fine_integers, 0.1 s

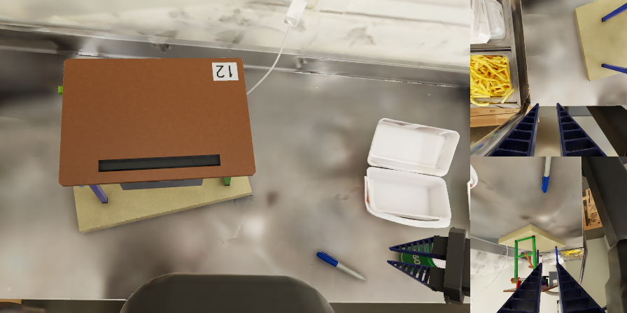R 197 -368 223, 19 68 -71, -95 31 5, 22. L 299 387 308, 17 1 -99, 0 -100 -1, 27. Camera 142 10 878, 32 -13 -94, 1 -99 14
19745,-36826,22307,-14221,20119,6396,2248,29910,38670,30775,-31210,72,-2660,2679

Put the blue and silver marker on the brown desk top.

18605,-37769,19725,-14228,20433,6007,2354,29910,38670,30780,-31214,73,-2666,2769
